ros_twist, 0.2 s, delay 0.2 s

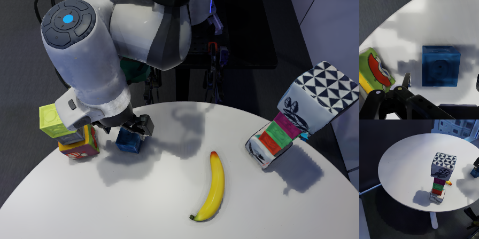R 444 -159 76, 0 0 -100, 18 98 0, 88. Camera 673 -19 615, -45 -1 -89, -2 100 0

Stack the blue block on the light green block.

twist: {linear: {x: -0.002, y: -0.002, z: -0.070}, angular: {x: 0.00, y: 0.00, z: 0.00}}
gripper: {position: 0.088}
